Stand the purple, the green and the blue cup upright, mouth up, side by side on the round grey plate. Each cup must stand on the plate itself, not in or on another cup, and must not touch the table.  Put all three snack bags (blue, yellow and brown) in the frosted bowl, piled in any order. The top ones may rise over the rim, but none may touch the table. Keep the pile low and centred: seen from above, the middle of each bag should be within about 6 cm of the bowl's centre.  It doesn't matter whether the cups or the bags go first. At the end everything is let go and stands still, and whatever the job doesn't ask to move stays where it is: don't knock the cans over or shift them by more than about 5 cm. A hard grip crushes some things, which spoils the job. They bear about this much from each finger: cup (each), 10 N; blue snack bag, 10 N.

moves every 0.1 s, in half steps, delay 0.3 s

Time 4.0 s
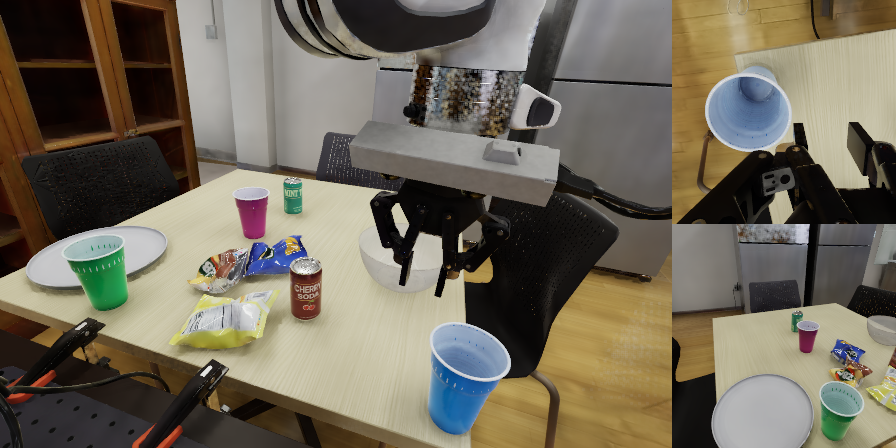C526 R526558325500600503411498545035e443418289

R550542491
R543538495
R537532497
R534526497
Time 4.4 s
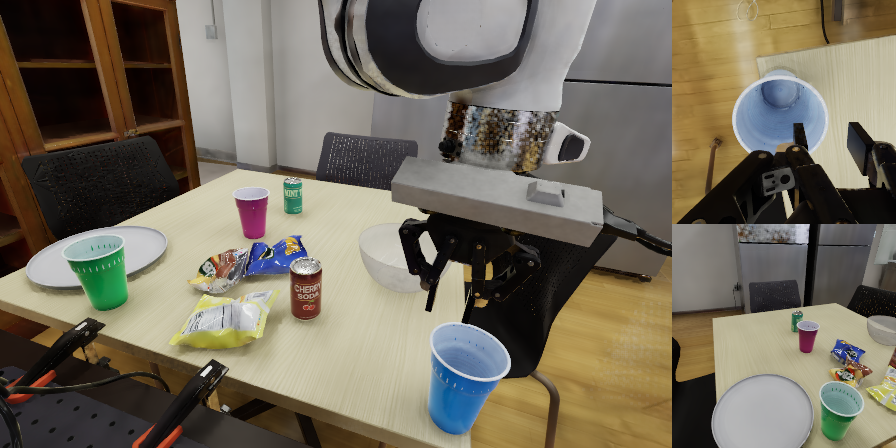C526 R534565322499600500411499546035e449422299

R531520500
R527518501
R525516502
R524516501502498499500
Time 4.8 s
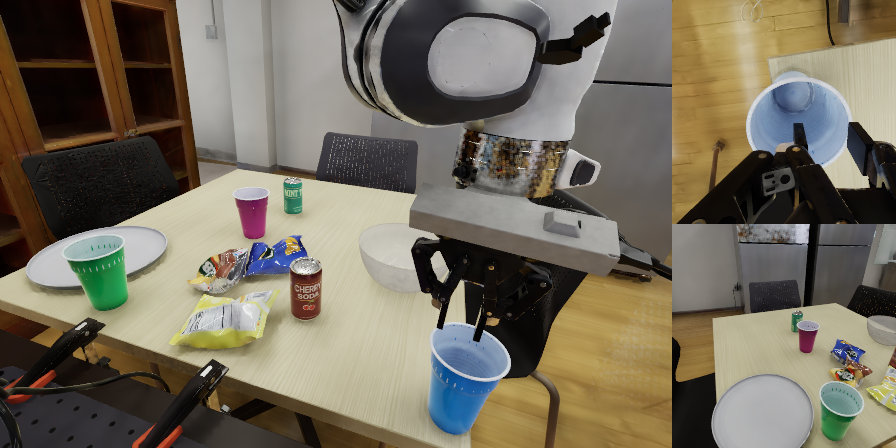C526 R538570321499600500411500545035e454426303

R524514501
R521510503
R517506504
R514502504
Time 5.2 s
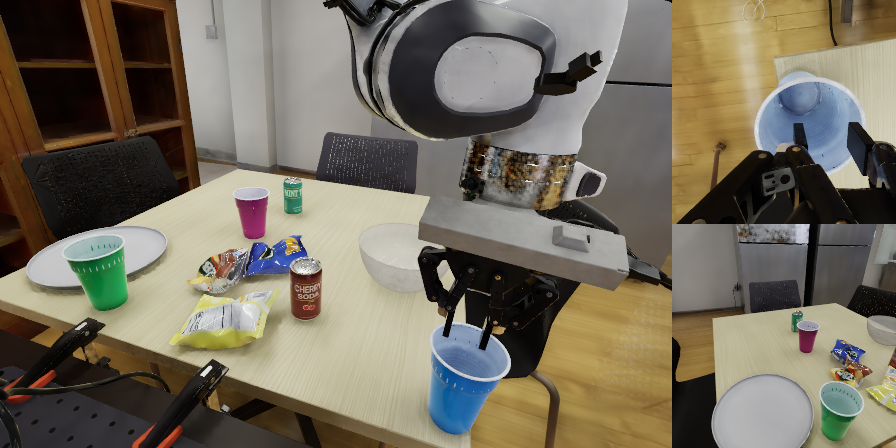C526 R539572321499600499411500545035e456428305

R512500505
R511500504
R511500504
R510500502
